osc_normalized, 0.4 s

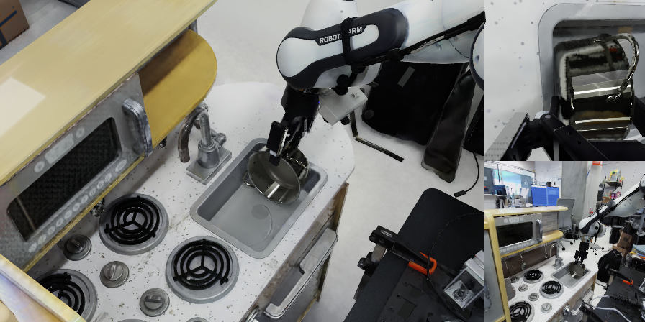R 633 -248 37, 0 36 -93, 0 93 36, 67. Camera 245 409 997, 37 -49 -79, -80 -60 0

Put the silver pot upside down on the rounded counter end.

[-0.001, 0.034, 0.167, -0.002, -0.004, -0.002, 0.35]
